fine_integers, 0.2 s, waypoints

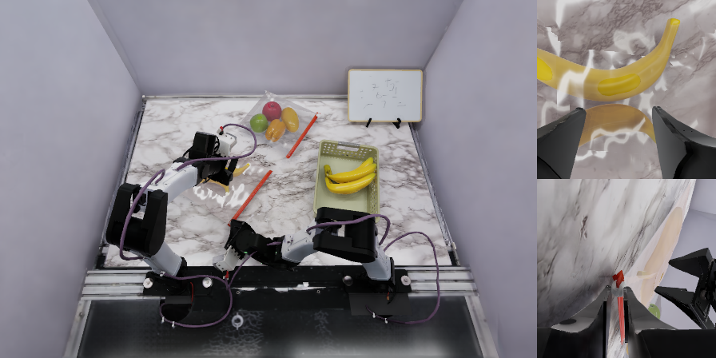R 179 144 22, 50 71 -49, 27 41 87, 13. L 363 189 57, 56 -31 -77, -48 -88 1, 67. Camera -163 41 951, 49 -1 -87, -1 -100 1
17859,14360,2245,7207,23653,13724,1323,36310,18897,5710,27164,-6937,9758,6655

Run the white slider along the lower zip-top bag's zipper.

17505,14818,2261,6942,23787,13939,726,35555,19488,4952,27508,-6839,9143,6646
